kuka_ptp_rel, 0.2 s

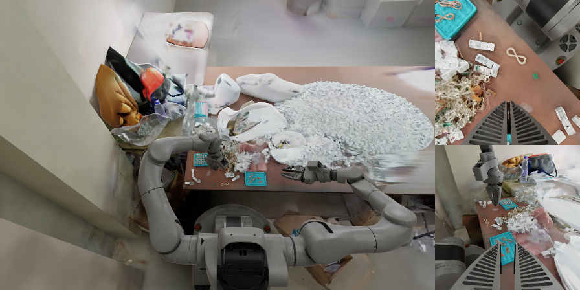R joints 65 -88 -174 -88 63 25 54, 461 -273 174, 32 81 -49, 93 -37 0, 24. L joints -38 26 133 -91 -21 8 -52, 537 107 68, 7 -2 -100, -71 70 -6, 2. Camera -131 50 1296, 57 3 -82, 2 -100 -3

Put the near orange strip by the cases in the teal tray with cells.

R: GRIP(25.1)
L: PTP_REL {A1 1.06, A2 0.81, A3 0.08, A4 3.62, A5 -1.01, A6 0.43, A7 -0.06}
L: GRIP(0.0)
